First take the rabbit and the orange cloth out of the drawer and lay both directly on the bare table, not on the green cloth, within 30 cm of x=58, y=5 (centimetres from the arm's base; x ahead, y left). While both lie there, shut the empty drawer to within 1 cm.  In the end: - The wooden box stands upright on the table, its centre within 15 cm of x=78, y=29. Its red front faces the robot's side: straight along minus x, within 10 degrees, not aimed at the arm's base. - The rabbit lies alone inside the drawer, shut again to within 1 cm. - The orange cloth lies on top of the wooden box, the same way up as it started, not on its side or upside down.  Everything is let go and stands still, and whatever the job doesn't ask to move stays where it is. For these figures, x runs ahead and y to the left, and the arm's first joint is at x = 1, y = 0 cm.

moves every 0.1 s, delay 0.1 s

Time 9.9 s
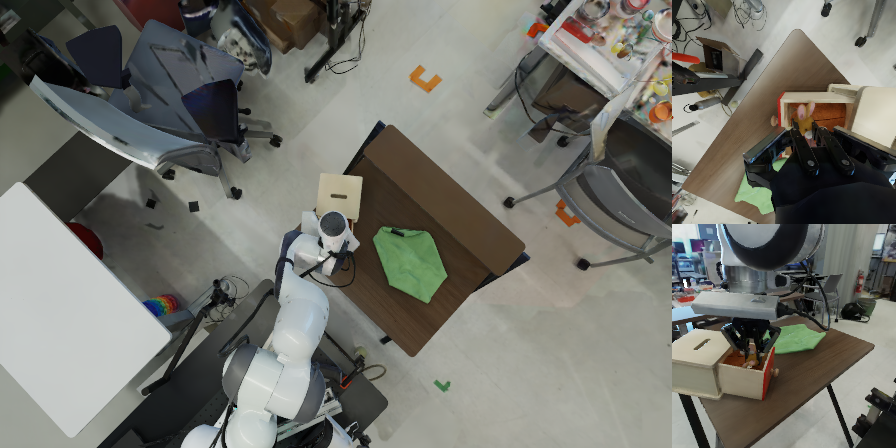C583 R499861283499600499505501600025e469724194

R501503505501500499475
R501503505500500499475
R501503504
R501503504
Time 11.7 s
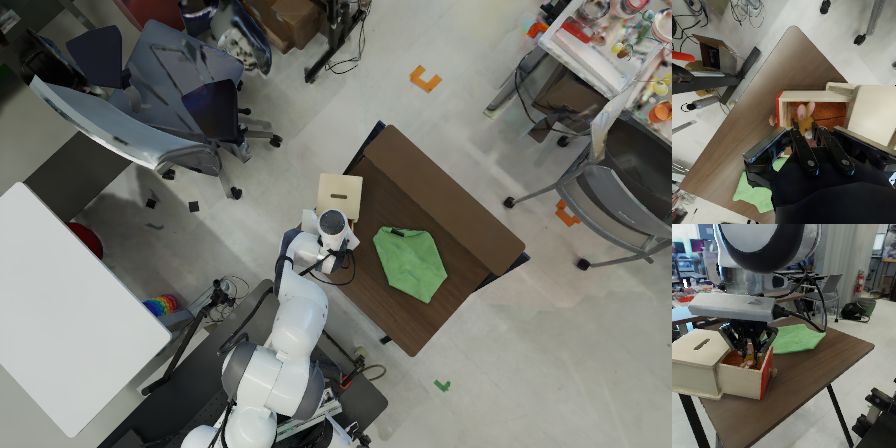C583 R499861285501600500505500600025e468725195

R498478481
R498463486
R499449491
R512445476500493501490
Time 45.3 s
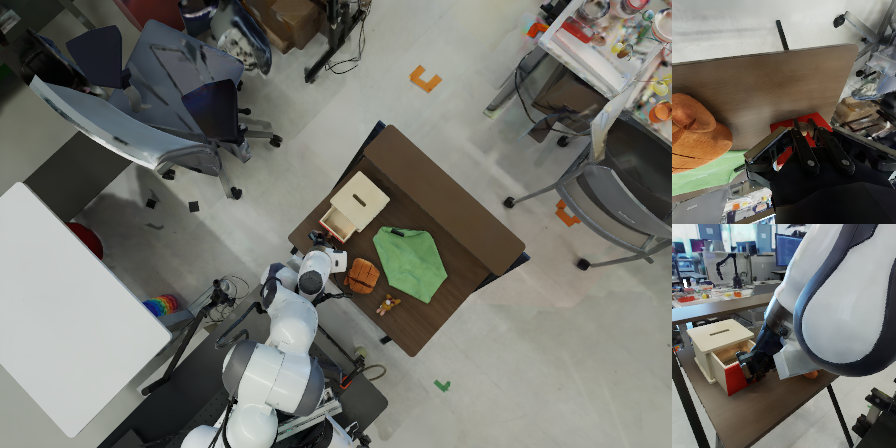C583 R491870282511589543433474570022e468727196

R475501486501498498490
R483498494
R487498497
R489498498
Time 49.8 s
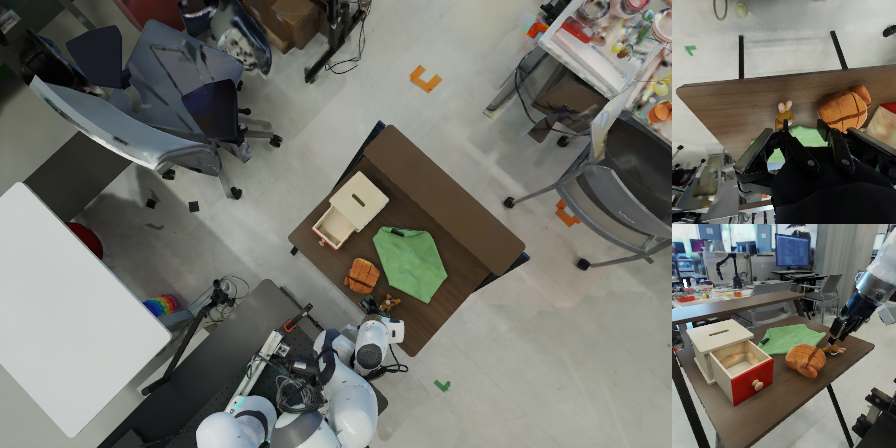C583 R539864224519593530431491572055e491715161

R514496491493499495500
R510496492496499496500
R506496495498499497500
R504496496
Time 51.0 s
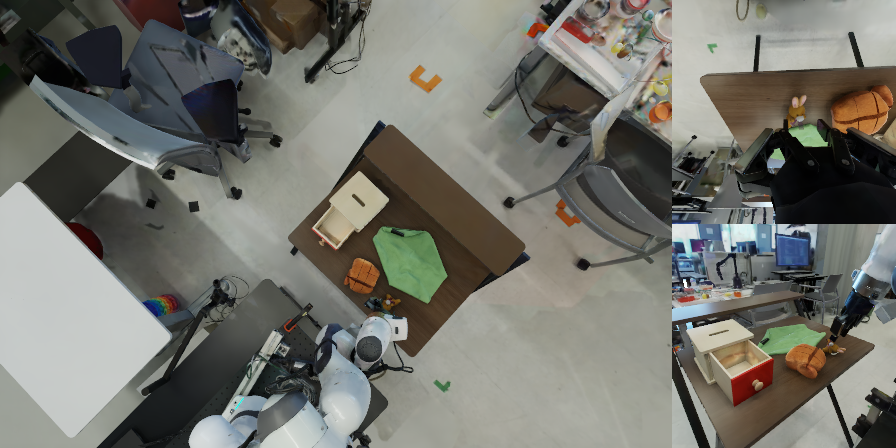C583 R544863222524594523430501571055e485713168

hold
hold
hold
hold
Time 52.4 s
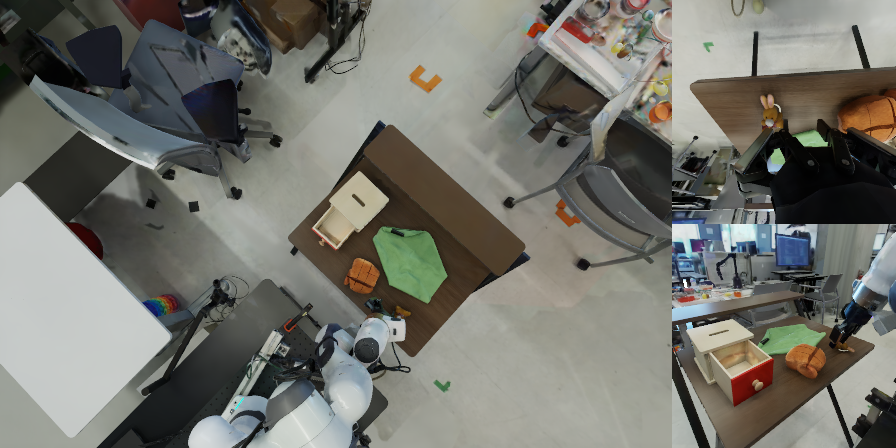C583 R545871222526593525431500573055e489720172

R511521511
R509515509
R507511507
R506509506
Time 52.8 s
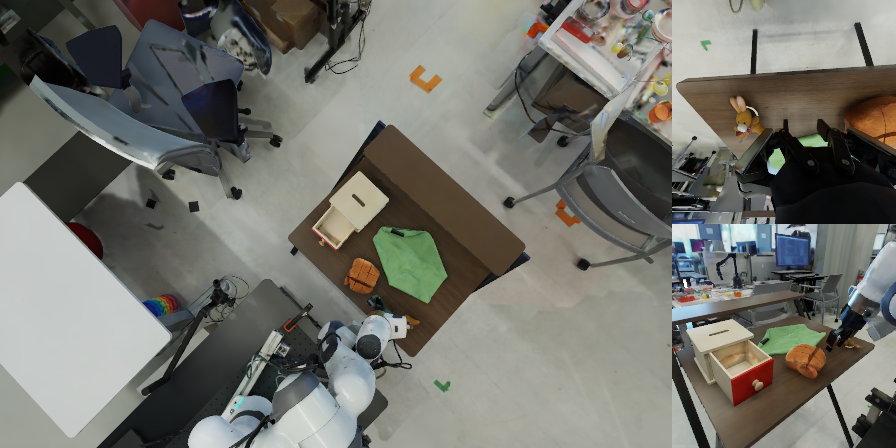C583 R547875224526593525431500573055e491724174

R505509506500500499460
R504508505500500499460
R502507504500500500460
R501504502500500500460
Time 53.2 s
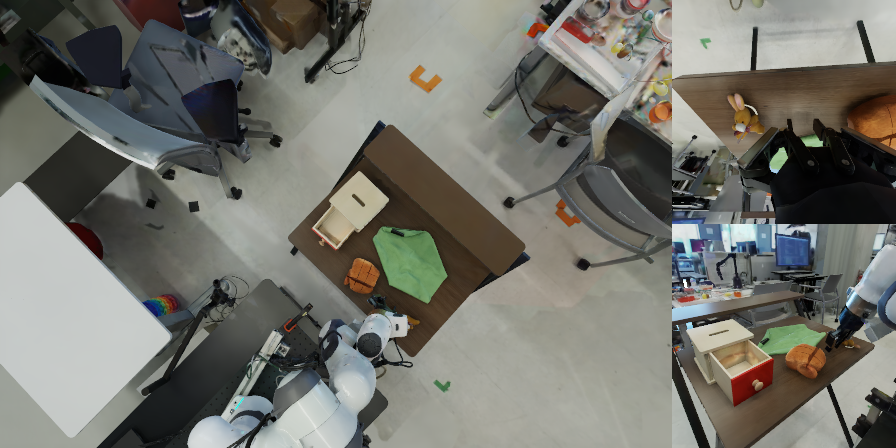C583 R548877225527593525431500573038e492726175

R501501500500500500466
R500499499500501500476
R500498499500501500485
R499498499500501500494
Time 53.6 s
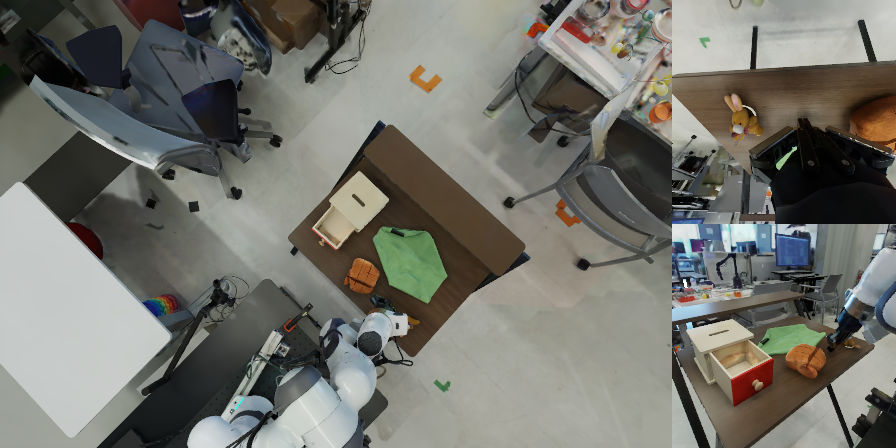C583 R548878225527593525431501572003e492727176

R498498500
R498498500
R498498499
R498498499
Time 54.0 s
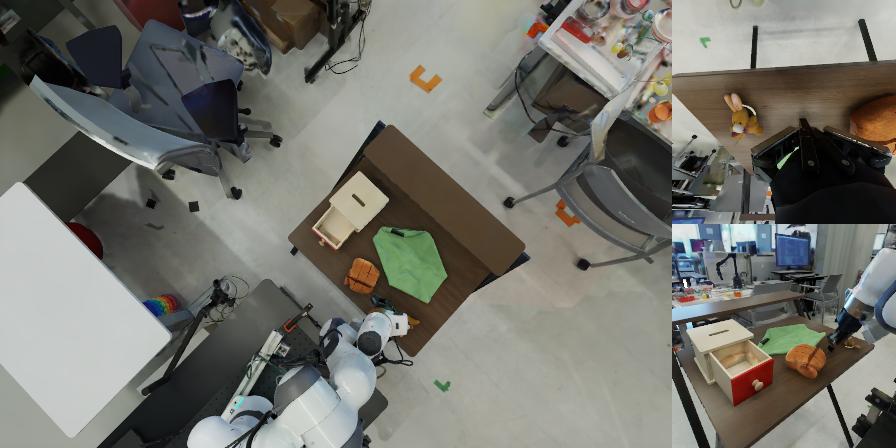C583 R548878225528593525431501573000e492727177

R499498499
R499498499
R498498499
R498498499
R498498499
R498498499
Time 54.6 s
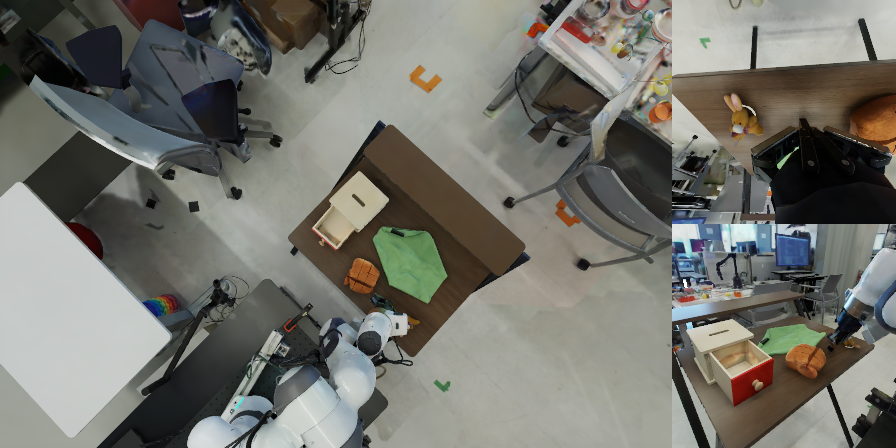C583 R548878225528593525432501573000e492727177

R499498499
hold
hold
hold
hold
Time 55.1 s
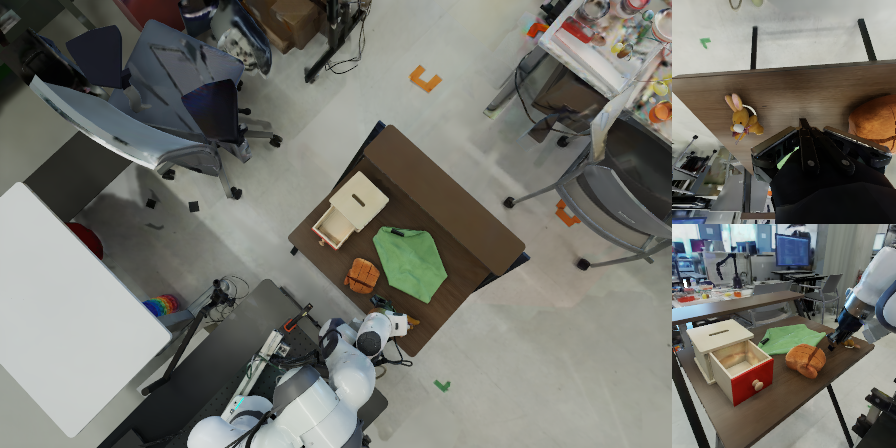C583 R548877225528593525432500573000e491726176

hold
R498490496500499500540
R497478493500499500540
R498463481500500500540
R500450470500500501540
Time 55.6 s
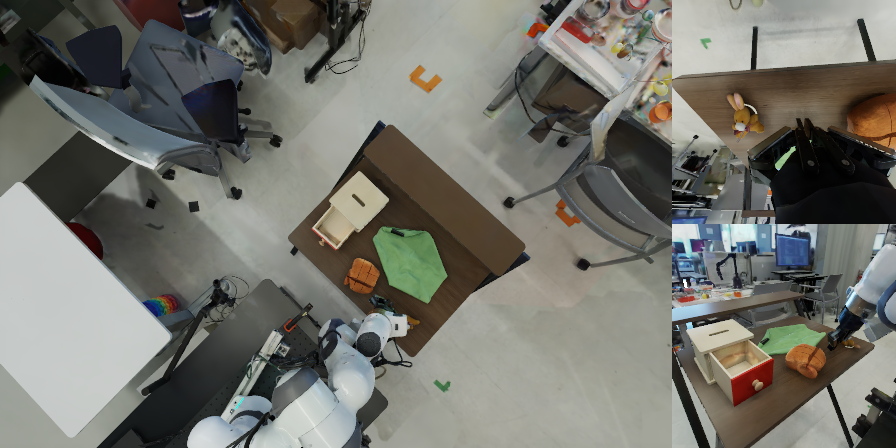C583 R548875225528593525432500573016e491724175

R508459455500501501535
R515473444499501502526
R518488444499500502517
R518500450499499501509
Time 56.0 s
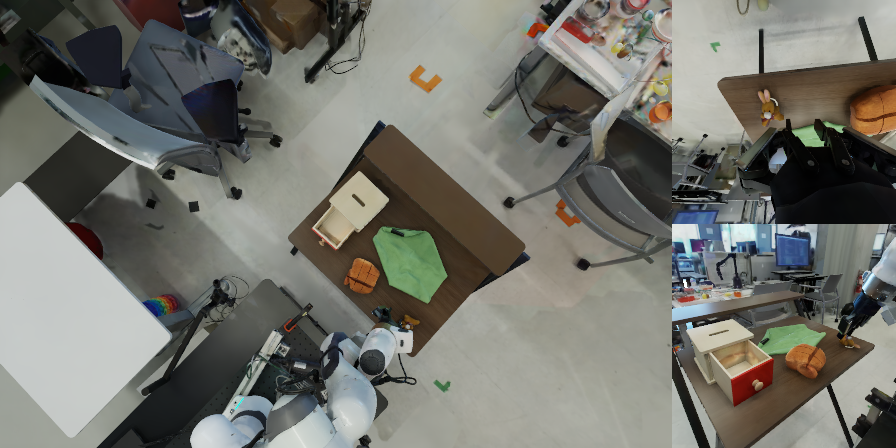C583 R552864213529592525435500576051e489715165

R514504465
R510505479499498501500
R504504493500497501500
R501503501500496501500
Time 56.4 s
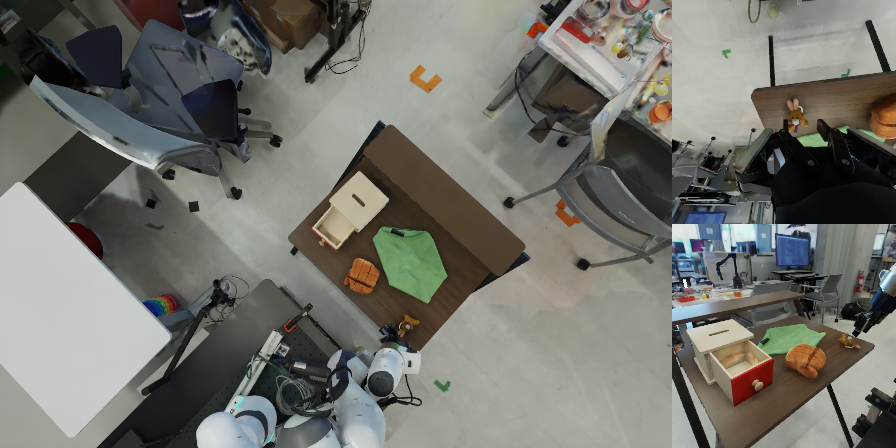C583 R556864200530593524437500578055e492714156

R500504504500496501500
R500504503500496501500
R501504502499496501500
R501504501499497501500
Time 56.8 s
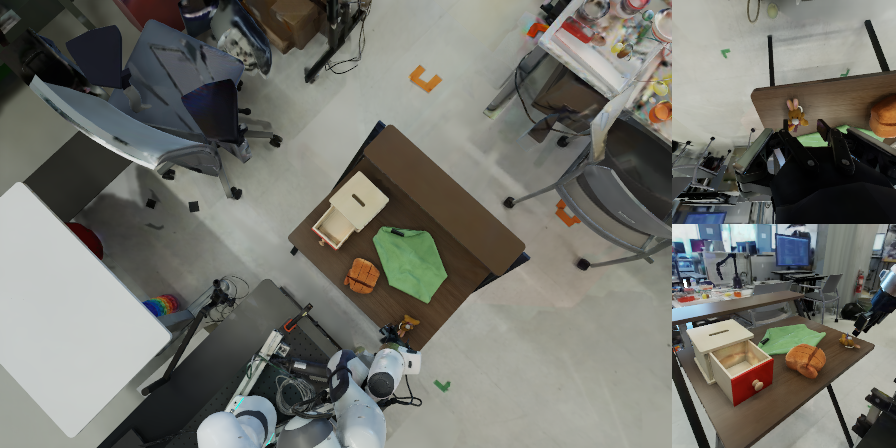C583 R556864200529593524437500577055e493714155

R503503501
R504503501
R504502502
R503502502
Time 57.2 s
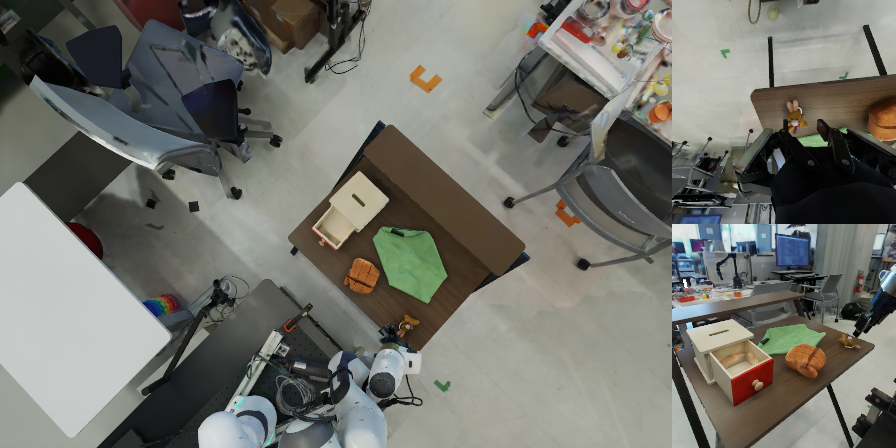C583 R556864200528593524435500576055e493714154

R502502502
R501502502
hold
hold
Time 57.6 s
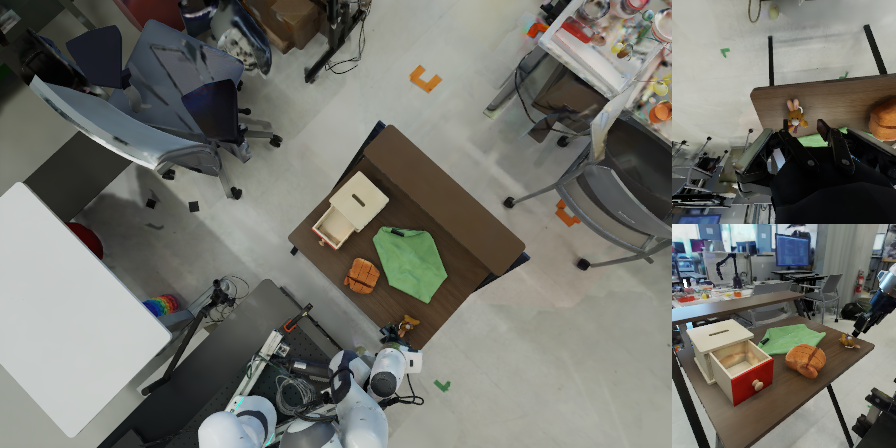C583 R557864200528593524435500576055e494715154

hold
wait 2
R503503501501495498500
R506508502503491497500
R510513504504486496500
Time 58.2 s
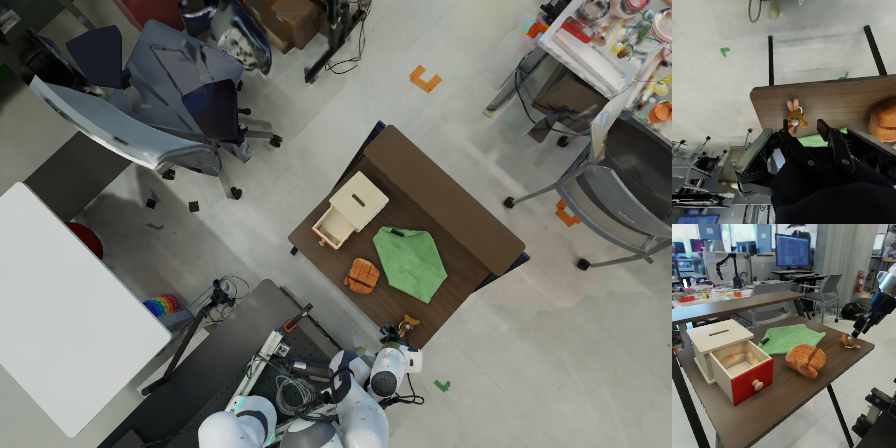C583 R557865201528593525433500574055e495716154

R514517504506483495500
R516519505507484495500
R516520507507485496500
R514522510506490497500
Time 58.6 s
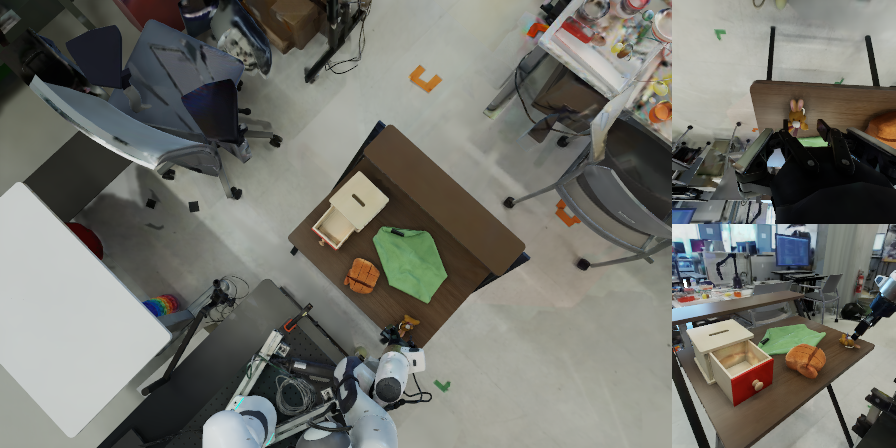C583 R559869201526591531422501563055e500721148

R512523514505494497500
R510521516504497498500
R507519517503499498500
R505512513
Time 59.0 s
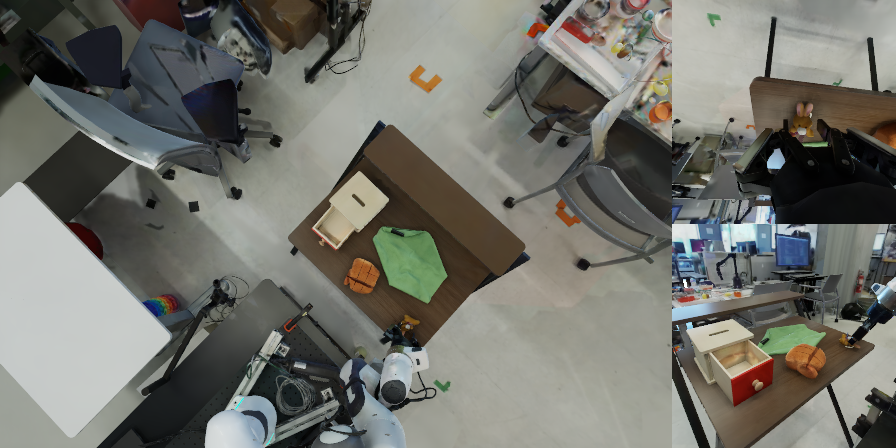C583 R562875202525590535418500558055e506728144

R504507509
R504503504
R504500501
R504500499501501498460
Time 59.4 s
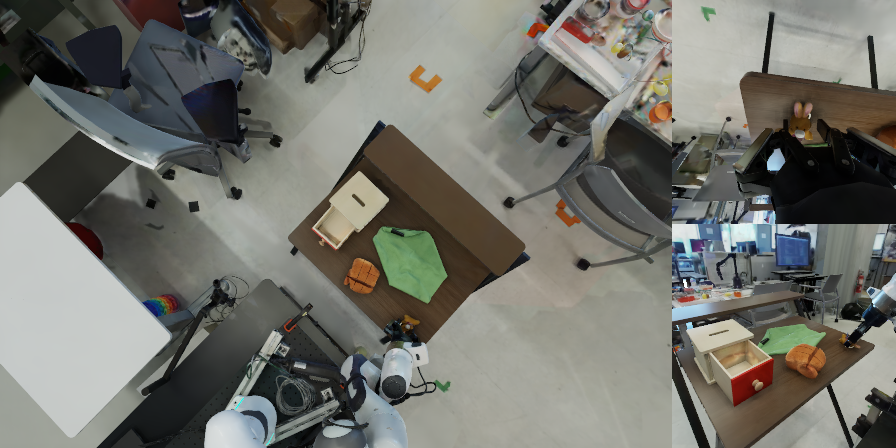C583 R562878205524590537418499557055e508731146

R503499499501501498460
R502500500501501499460
R500501500500500500460
R499501501500500500466
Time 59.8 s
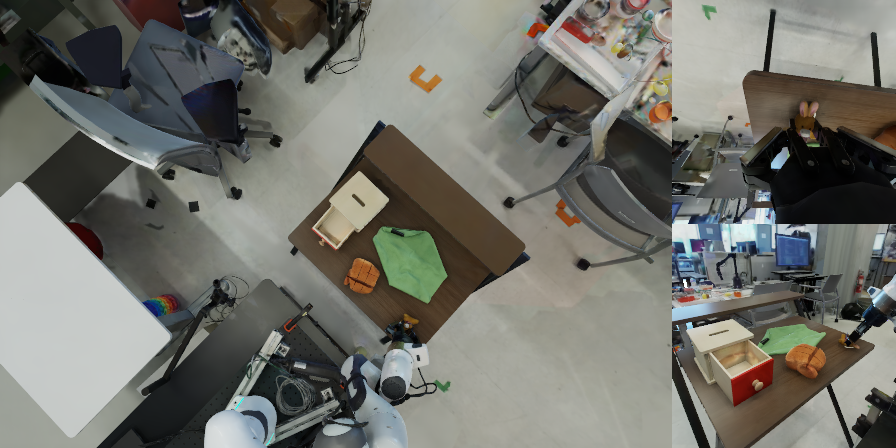C583 R563877205526589537418500558031e508732146

R499500500500500500472
R500500500500500500474
R500500499500500500475
R500500499500500500475
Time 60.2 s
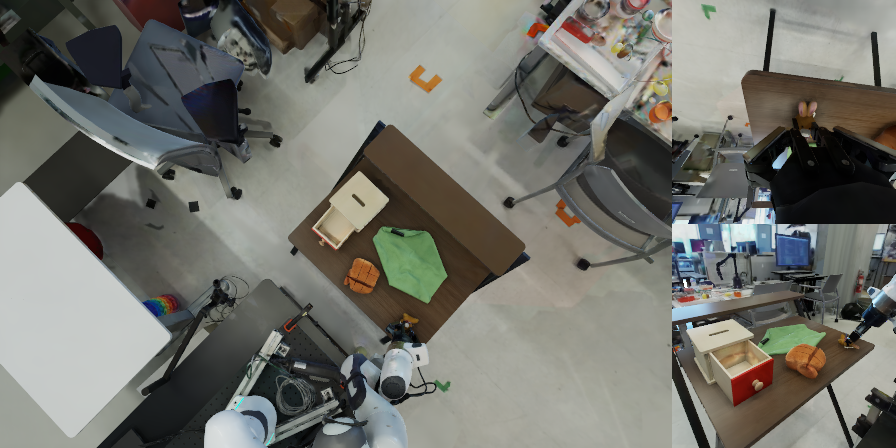C583 R563878205526589537418500558025e507731146

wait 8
R499487500
R499473500
R499449500
R497426499
R490412501
R483406501497500502490
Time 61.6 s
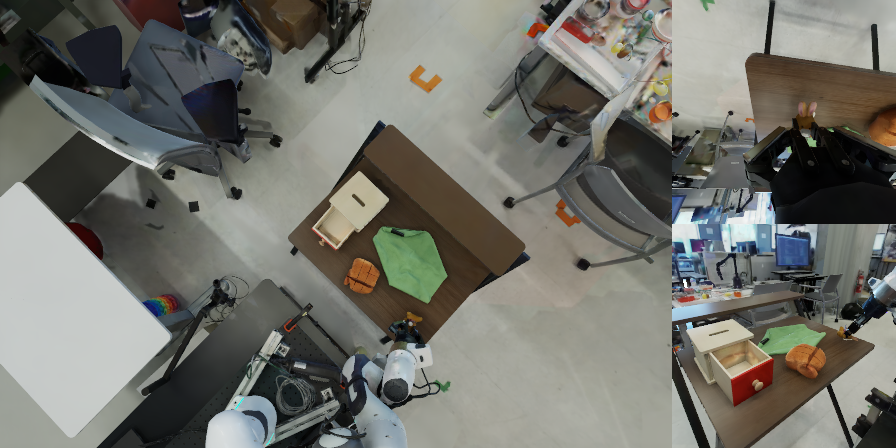C583 R566867208527587540418499558025e504725142

R465423517492502505490
R448444533489503507490
R435470550487504509490
R431485561487506509490
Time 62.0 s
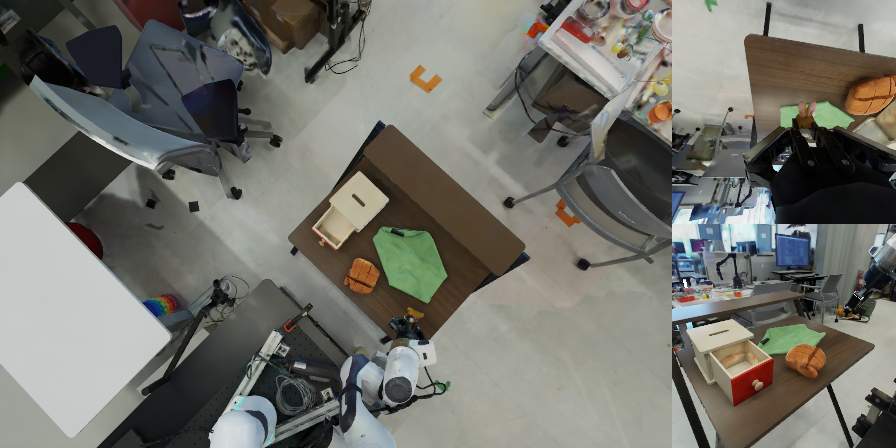C583 R560846215525589537418499558025e493711137

R432494565487507509490
R438497563487507508490
R445497561487508507490
R452497561488508506490
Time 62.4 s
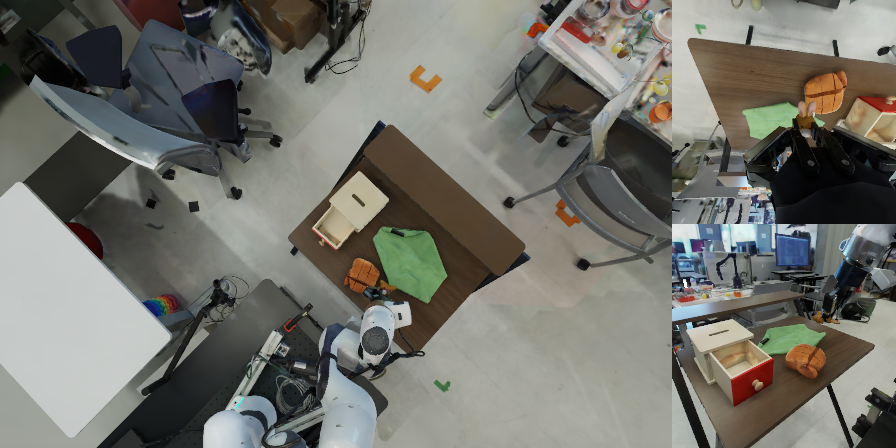C583 R537845237516595527420496560025e484706153

R454497562488509506490
R454499565488508506490
R453502568489508507490
R453504571489508507490
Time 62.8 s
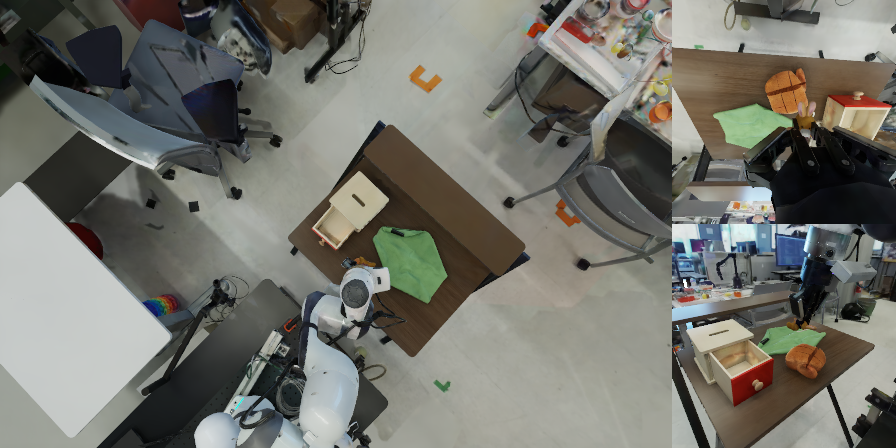C583 R520844257511598516423498564024e479707165

R455506569490508507490
R458506567490508507490
R465506558491507506490
R471505550492507505490
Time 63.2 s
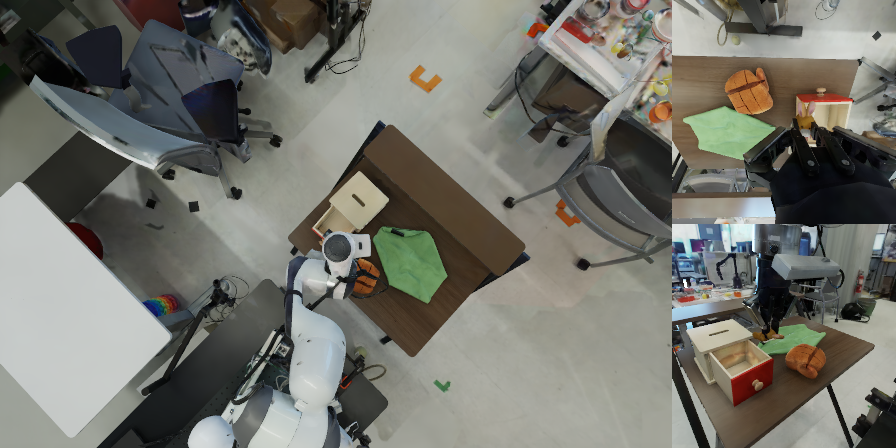C583 R504845276504600507426498567024e477713177

R481504538493506504490
R488503528494506503490
R496501517496505502490
R501499509497505501490
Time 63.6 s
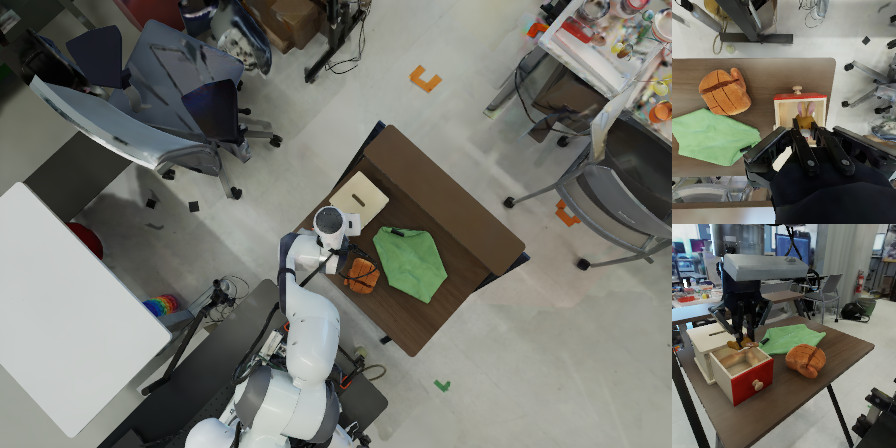C583 R497846287500600502428499569024e476720185

R503498503497504500490
R503497500497504500490
R502496499497504499490
R502496499497504499490
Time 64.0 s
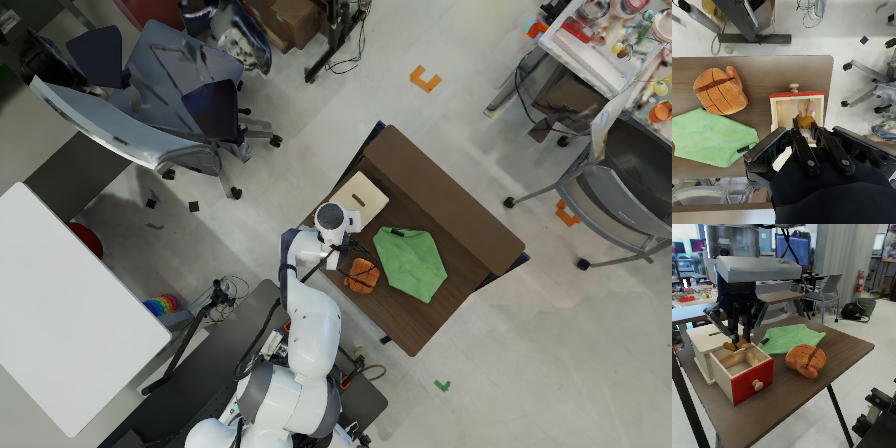C583 R497847289499600502428498570024e477722187

R501496500498503499490
R501497500
hold
hold
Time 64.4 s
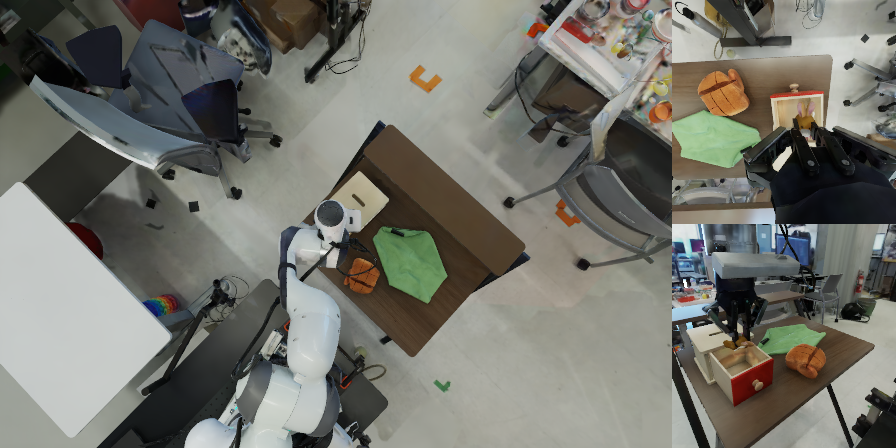C583 R497846289500600500430500572024e477722187

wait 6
R500510500500497500490
R500520501500495500490
R501530501500493500490
R501536503501492500490
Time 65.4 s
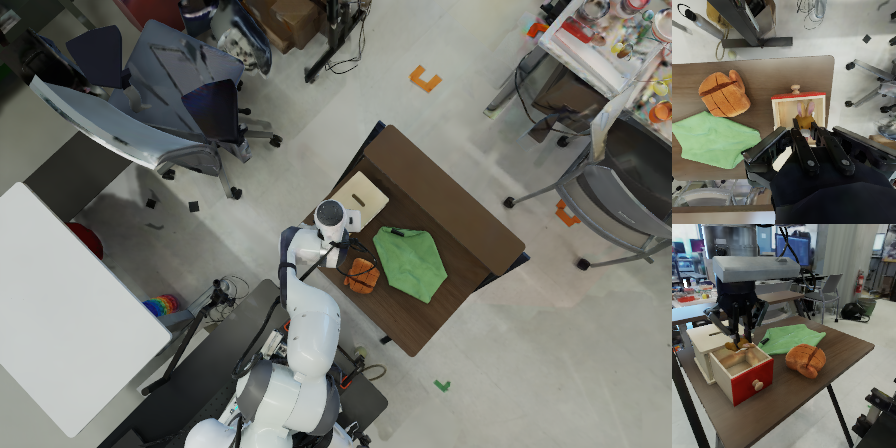C583 R497848288500600498430501571024e477723188

R505533509502493500490
R507528513502494500490
R510522517503495500478
R512517520503496500481
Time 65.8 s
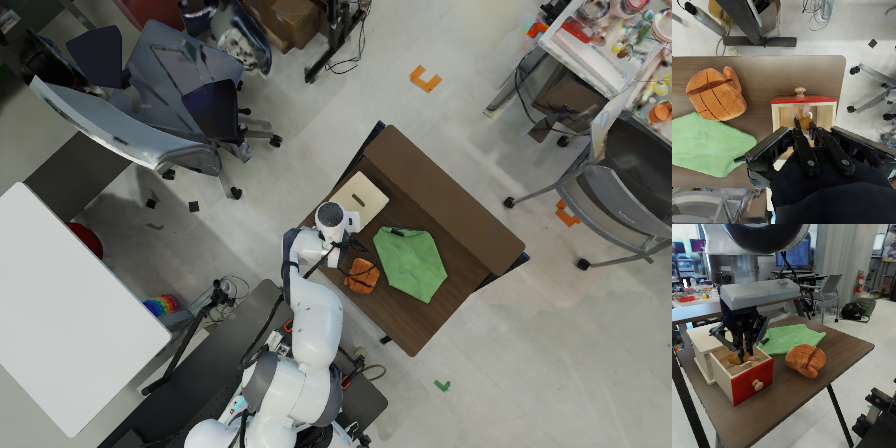C583 R497857288500600497427502568019e478728191

R512515519505497498481
R512515518506497496481
R510516515509497494490
R508516513511498492490
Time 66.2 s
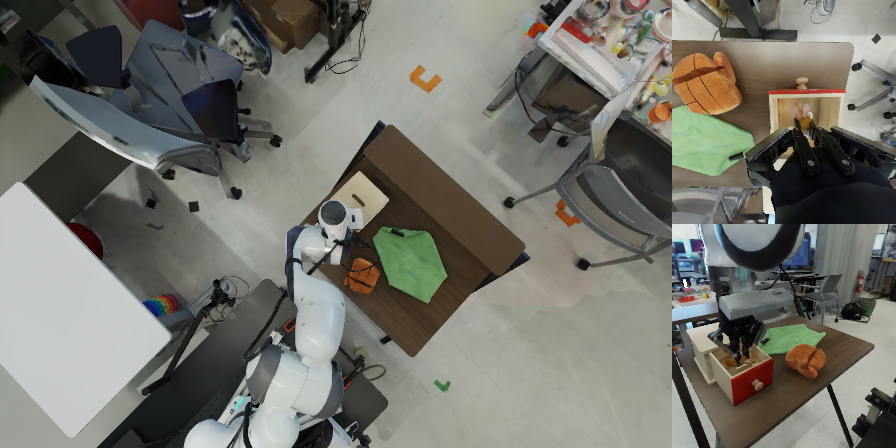C583 R500862291502600500426501567019e479732193

R505514510511499492490
R502512506510500493490
R499507502507500495490
R499502501505500497490
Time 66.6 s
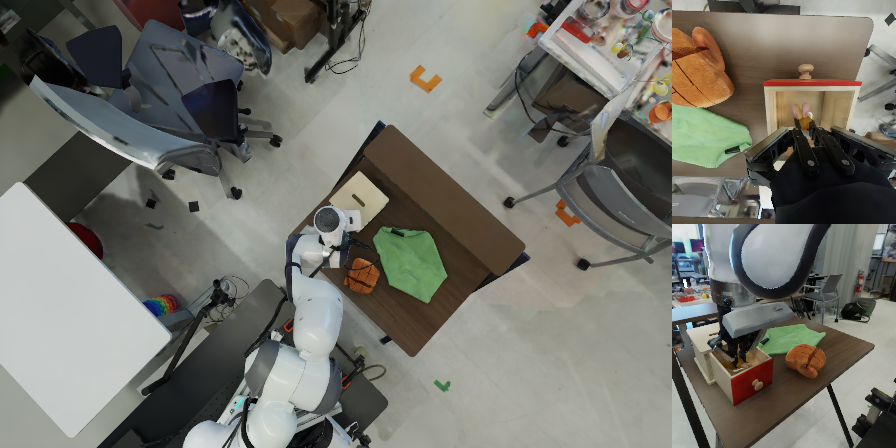C583 R502866295510599509425501566019e478734195

R499499500504500499521
R499497499503500500521
R500497499503500500521
R500497498502500500513
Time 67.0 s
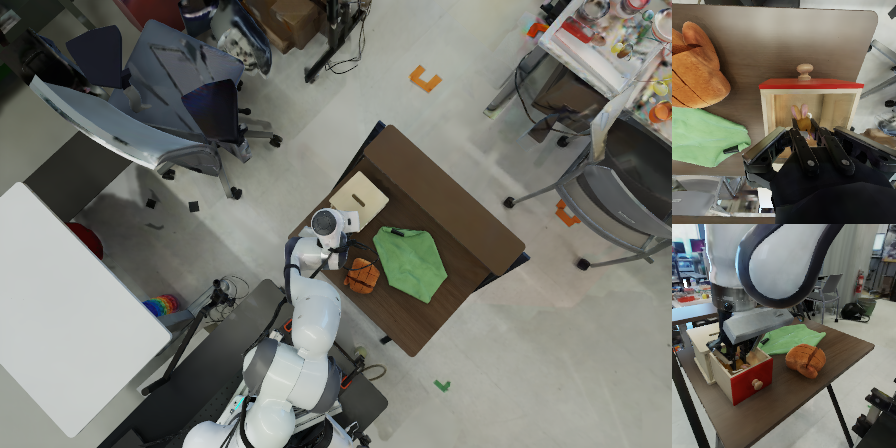C583 R502867295511599511425501566031e477734195

R499497496501500500505
R499497496
R499497497
R499498498
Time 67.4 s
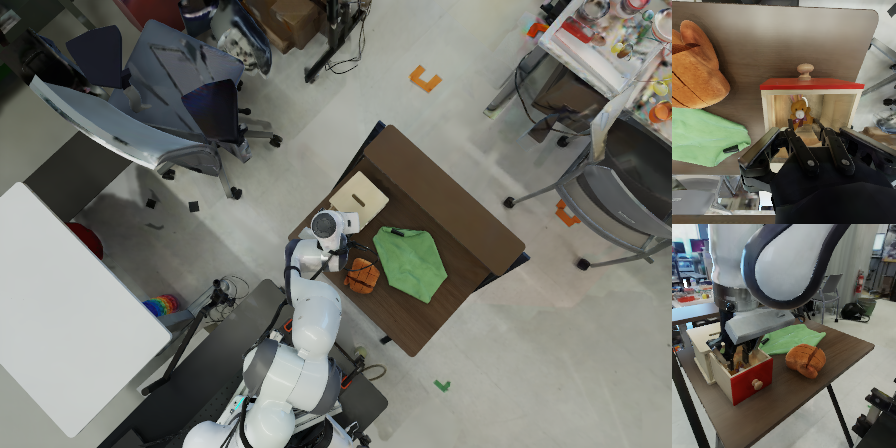C583 R502867295511599513425500566040e477733195

hold
hold
hold
hold
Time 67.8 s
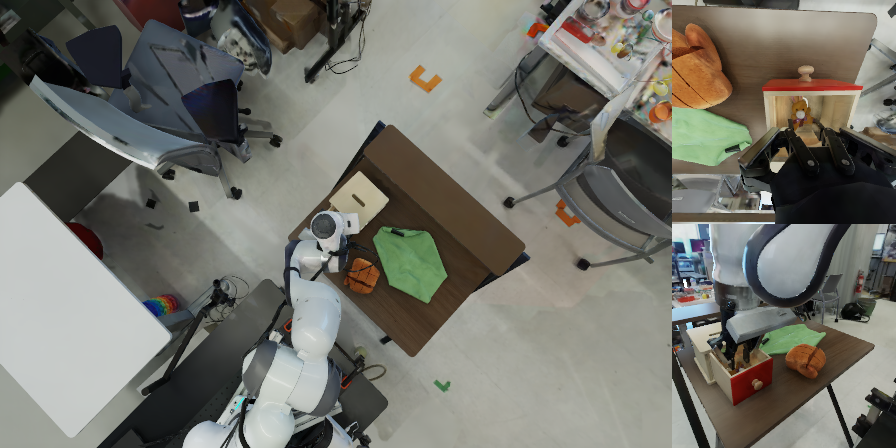C583 R502866295511599513425500566040e477732194

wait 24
R498486498
R497473495
R493456490
R489442482
R475450463500502502500
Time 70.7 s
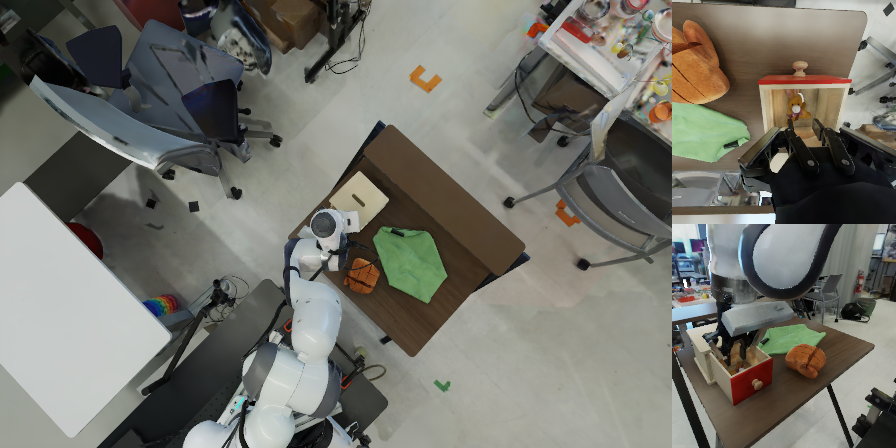C583 R502861297511598515425498566040e477730193

R462462446502504505500
R453480433504505508500
R449492427506506509500
R460512436505506508500
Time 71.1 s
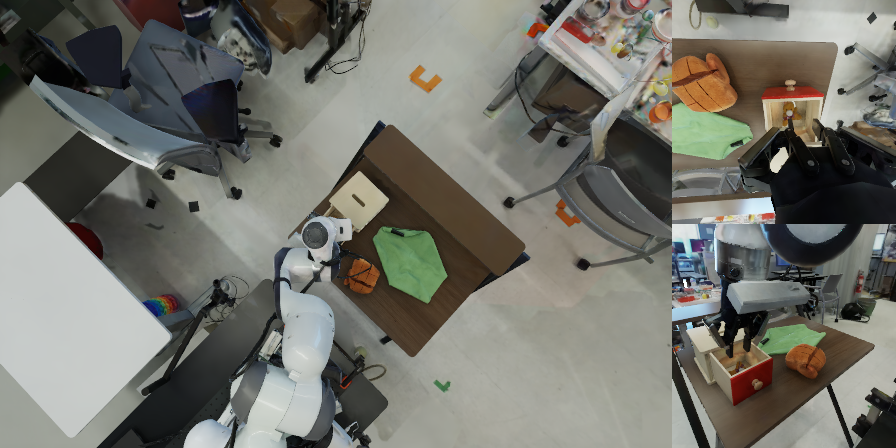C583 R493852289507598518426493567040e474719186

R471526449503505505500
R486535469502504502500
R498540486502503500500
R510529505504502496500
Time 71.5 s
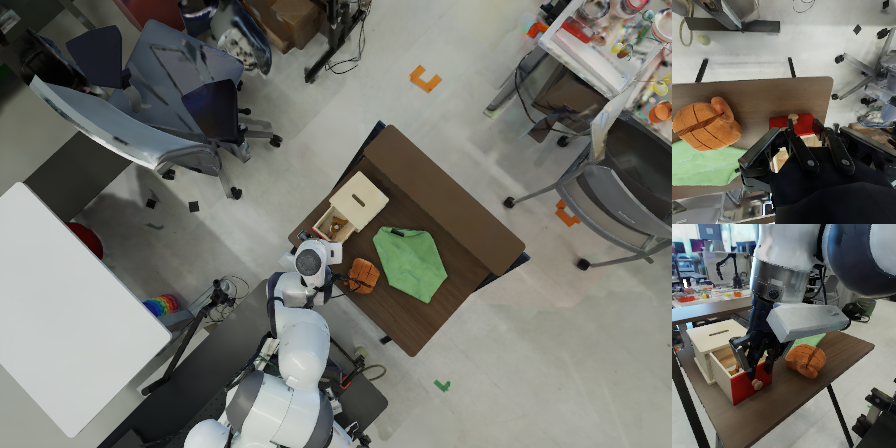C583 R484859276502598521430487570040e473716184

R519518519506502494500
R526506530508502492500
R530499535509502491500
R531496536509502491500
